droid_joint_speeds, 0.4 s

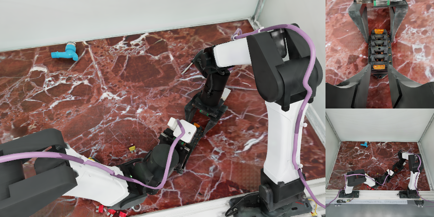R joints 9 118 71 -56 -17 51, 266 -185 10, -26 25 -93, 69 72 0, 53. L joints -75 113 44 48 -30 -8, 198 -121 57, 69 -66 -31, -70 -71 -4, 29. Camera -118 -3 724, 55 -11 -83, -19 -98 0

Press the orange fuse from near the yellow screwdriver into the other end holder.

[0.00, 0.00, 0.00, 0.00, 0.00, 0.00, 0.87, 0.00, -0.01, 0.00, 0.26, 0.00, 0.02, 0.67]
